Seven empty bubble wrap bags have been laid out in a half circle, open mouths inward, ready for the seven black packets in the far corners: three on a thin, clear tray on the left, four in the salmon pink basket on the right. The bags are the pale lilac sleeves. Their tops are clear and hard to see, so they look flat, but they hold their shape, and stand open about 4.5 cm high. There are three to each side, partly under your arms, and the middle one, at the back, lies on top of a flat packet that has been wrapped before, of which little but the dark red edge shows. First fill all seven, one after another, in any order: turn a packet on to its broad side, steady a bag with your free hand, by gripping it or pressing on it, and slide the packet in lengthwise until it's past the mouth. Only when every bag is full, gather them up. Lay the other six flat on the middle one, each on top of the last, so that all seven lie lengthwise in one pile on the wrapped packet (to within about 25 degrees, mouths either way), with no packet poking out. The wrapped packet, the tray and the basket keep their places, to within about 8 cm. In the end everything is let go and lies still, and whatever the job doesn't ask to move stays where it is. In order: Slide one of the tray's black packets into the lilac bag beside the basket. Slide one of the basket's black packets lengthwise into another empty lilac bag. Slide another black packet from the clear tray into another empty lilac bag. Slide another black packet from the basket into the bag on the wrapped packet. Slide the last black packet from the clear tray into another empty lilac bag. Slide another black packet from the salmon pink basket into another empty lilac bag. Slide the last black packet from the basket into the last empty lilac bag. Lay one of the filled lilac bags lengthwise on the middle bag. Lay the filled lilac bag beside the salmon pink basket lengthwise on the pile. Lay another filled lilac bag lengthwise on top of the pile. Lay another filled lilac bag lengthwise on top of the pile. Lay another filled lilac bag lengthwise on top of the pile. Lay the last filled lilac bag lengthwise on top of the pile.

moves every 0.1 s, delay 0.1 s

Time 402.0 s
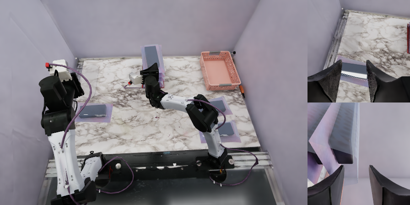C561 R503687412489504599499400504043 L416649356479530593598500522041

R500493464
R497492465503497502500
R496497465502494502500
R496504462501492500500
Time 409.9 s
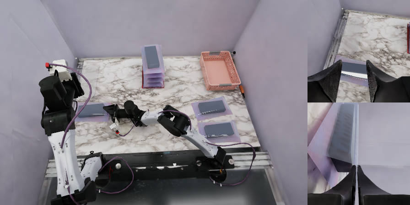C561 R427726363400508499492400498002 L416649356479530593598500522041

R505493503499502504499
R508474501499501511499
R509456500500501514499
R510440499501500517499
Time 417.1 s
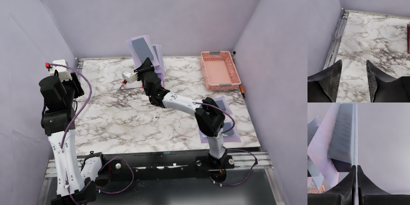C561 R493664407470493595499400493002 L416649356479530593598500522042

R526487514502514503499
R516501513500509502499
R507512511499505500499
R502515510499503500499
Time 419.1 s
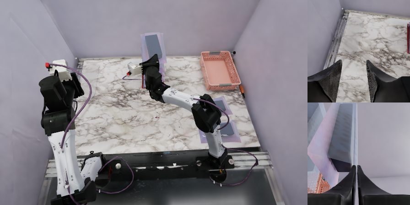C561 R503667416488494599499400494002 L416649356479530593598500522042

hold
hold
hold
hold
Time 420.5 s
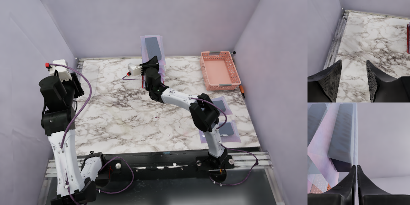C561 R502672417488496599503400496002 L416649356479530593598500522042

R501512501494500496530
R501508500496500497525
R501509500496500497500
R502510500495500496500
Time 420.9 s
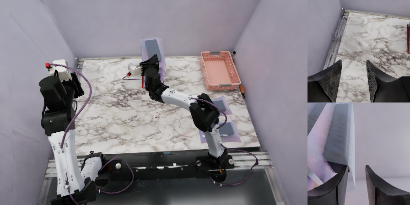C561 R502673418488498599503400498031 L416649356479530593598500522042

R502510500495500496500
R501508500496500496500
R501504496497499498512
R501500493498499499512
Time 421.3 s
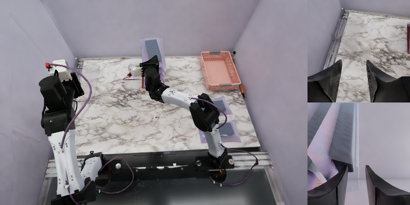C561 R503675418489501599500400501032 L416649356479530593598500522042

R501497490499499500509
R501495488
R502493485
R501491483499499500500
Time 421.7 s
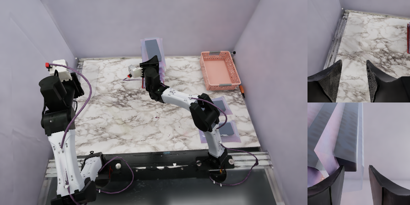C561 R503677418489504599499400504043 L416649356479530593598500522042

R501490485
R501490487
R500492489
R500495490
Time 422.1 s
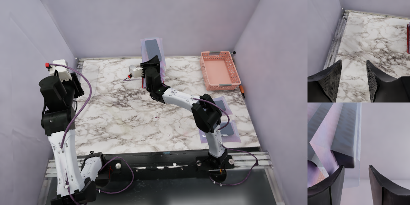C561 R504676416489504599499400504043 L416649356479530593598500522042

R499496490
R499496490
R499495492
R500494495
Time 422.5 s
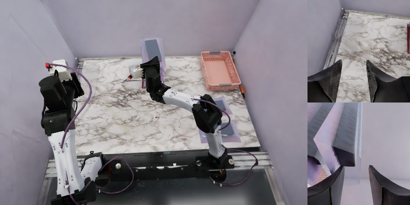C561 R503676415488505599498400505043 L416649356479530593598500522042

R501496498
hold
hold
hold
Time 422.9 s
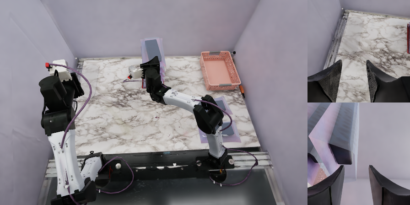C561 R503674414488504599499400504043 L416649356479530593598500522042

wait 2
L514507500498503495500
L527514501496505491500
L539521502494508488500
L545528501491509486500
L542533500489507484500
L540534499489505484500
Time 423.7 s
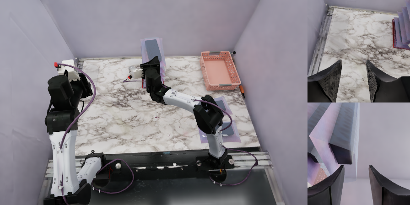C561 R503674414488504599499400504043 L427652358492534594599492511042

R501501486 L539533499489505485500
R502502471 L539532499489505485500
R504501457 L539531499489505485500
R502490463502500502500 L528525500491503488500
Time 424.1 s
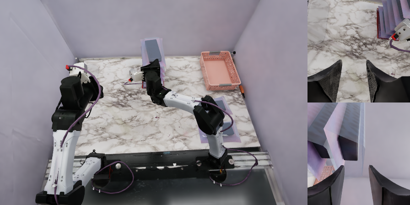C561 R504678410488507599496400506043 L440658357505540591598479504042

R509480465503502508500 L530527500491503489500
R519479468503504511500 L533527501491504488500
R527486463501506512500 L541528501491507486500
R521488473500505510500 L531521502493505489500
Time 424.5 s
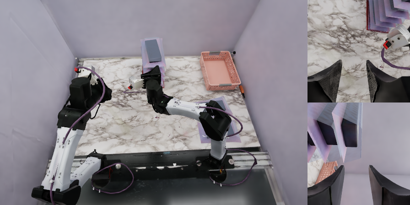C561 R506676398487505599500400505043 L449665357514546587595469502042

R522487479500505513500 L532519504494505488500
R525488485499505515500 L536518504494506487500
R532493486498506516500 L545522503494509485500
R536491487498506517500 L551523502493510484500
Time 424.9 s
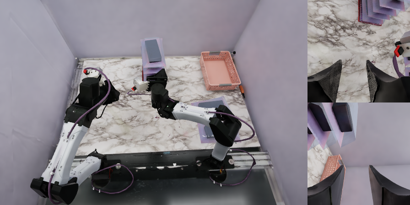C561 R512672390490503599513401505043 L457672358521552583592460501042

R538491489497506518500 L551523503493510483500
R538495491496506517500 L550520503493509483500
R538498492495507516500 L550520503494510482500
R537500492494506516500 L551519502494510482500
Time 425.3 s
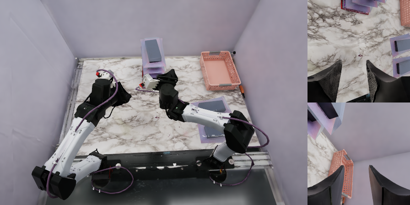C561 R523666386495501600533406503043 L470679359535554576586448497042

R536503492494506514500 L551518502494510482500
R537503492493506514500 L552517501494510482500
R536503491493506515500 L552517501494511482500
R535504491493505514500 L551516500494511482500
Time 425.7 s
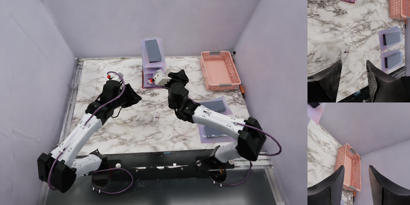C561 R534662383500503600550413502043 L483687360548554569577437495042

R535505491493505514500 L552516500494511481500
R535507491493505514500 L552516499494511481500
R533507491492505514500 L552515498494511481500
R532508491492504514500 L552514498494511481500
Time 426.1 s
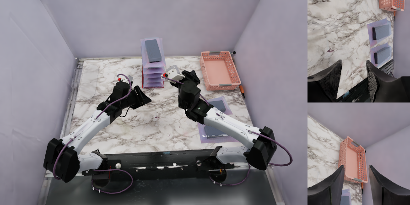C561 R546659380506504600565424500043 L496694361561551561567426495042

R532508491492503514500 L552512498494511481500
R531507491492503514500 L550512497495511481500
R530506491492502514500 L550512496495512481500
R529506491492502515500 L550512495495512481500
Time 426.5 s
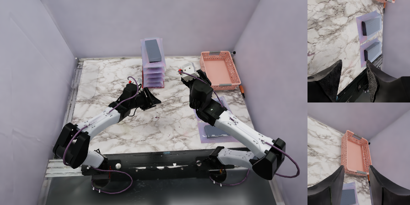C561 R557657376510507599577436497043 L509701362572545553555417496042

R528504492492502515500 L550511495495512481500
R528501491492502516500 L550510494495512481500
R528497491493502516500 L550508494495512480500
R528494490494501517500 L550504495495512480500
